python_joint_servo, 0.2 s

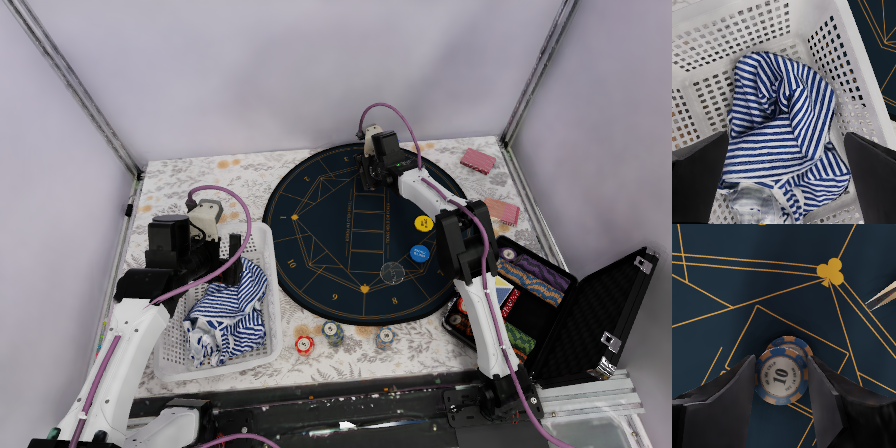R joints 16 143 119 -17 -2 -2, 614 -122 47, 72 24 -65, 32 -95 0, 40. L joints -9 67 58 -37 7 4, 306 245 185, 67 -22 -71, -28 -96 3, 88. Camera -101 15 930, 54 -3 -84, -9 -100 -2
right.servo_j([0.281, 2.500, 2.076, -0.296, -0.033, -0.028])
right.gripper.move(0.040)
left.servo_j([-0.153, 1.169, 1.014, -0.651, 0.125, 0.075])
left.gripper.move(0.088)

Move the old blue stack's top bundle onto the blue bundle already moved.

right.servo_j([0.281, 2.511, 2.097, -0.289, -0.011, -0.001])
right.gripper.move(0.026)
